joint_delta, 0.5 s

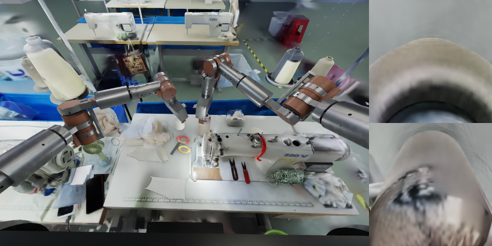R joints -21 92 48 -36 40 97 -31, 672 -89 130, -1 -1 -100, 93 -36 -1, 56. L joints 15 92 -10 -52 -69 70 -11, 692 34 106, 17 -23 -96, -80 -60 0, 53. Torso joints 547. Base. Head 0 50. Camera 156 4 716, 63 1 -78, 1 -100 0

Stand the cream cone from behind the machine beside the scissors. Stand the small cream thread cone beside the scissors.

R497509500519494481487459 L515522511548496472530459 B500500500 E500500
